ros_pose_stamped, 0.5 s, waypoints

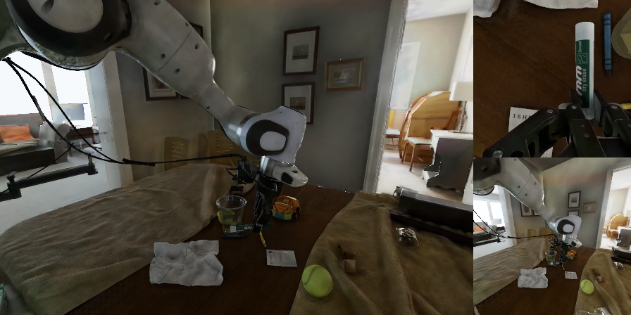R 641 -46 65, -18 17 -97, 65 76 2, 18. Camera 203 -454 440, 64 72 -27, 75 -66 0
pose: {position: {x: 0.6406, y: -0.0459, z: 0.0652}, orientation: {x: -0.340, y: -0.932, z: -0.052, w: 0.116}}
gripper: {position: 0.0182}

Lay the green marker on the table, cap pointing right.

pose: {position: {x: 0.5751, y: -0.1266, z: 0.0555}, orientation: {x: -0.539, y: -0.830, z: -0.080, w: 0.121}}
gripper: {position: 0.0000}
